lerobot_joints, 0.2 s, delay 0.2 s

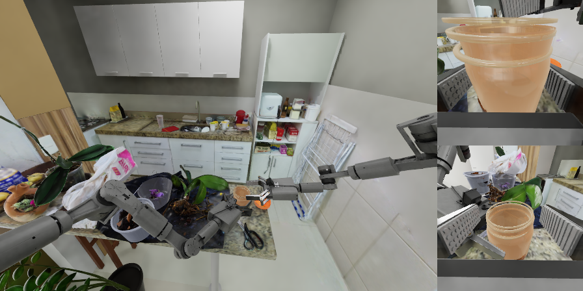R joints -23 49 -11 -75 37 -44 39, 544 -133 110, 17 96 -22, 98 -17 0, 78. L joints 14 96 22 -80 21 67 -129, 555 -122 47, 77 -60 -21, -61 -79 0, 77. Torso joints 316. Base. Camera 51 -2 594, 88 -1 -47, -1 -100 1
{"right_j1.pos": -22.5, "right_j2.pos": 48.6, "right_j3.pos": -11.3, "right_j4.pos": -75.4, "right_j5.pos": 37.1, "right_j6.pos": -44.2, "right_j7.pos": 38.9, "right_grip.pos": 96, "left_j1.pos": 13.8, "left_j2.pos": 95.9, "left_j3.pos": 21.8, "left_j4.pos": -79.9, "left_j5.pos": 20.9, "left_j6.pos": 66.7, "left_j7.pos": -128.7, "left_grip.pos": 96, "t1.pos": 316.0, "forward.pos": 0.0, "left.pos": 0.0, "turn_left.pos": 0.0}

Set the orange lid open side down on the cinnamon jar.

{"right_j1.pos": -21.7, "right_j2.pos": 46.1, "right_j3.pos": -12.1, "right_j4.pos": -76.7, "right_j5.pos": 36.8, "right_j6.pos": -45.2, "right_j7.pos": 39.5, "right_grip.pos": 100, "left_j1.pos": 13.8, "left_j2.pos": 95.9, "left_j3.pos": 21.8, "left_j4.pos": -79.9, "left_j5.pos": 20.9, "left_j6.pos": 66.7, "left_j7.pos": -128.7, "left_grip.pos": 83, "t1.pos": 316.0, "forward.pos": 0.0, "left.pos": 0.0, "turn_left.pos": -0.1}
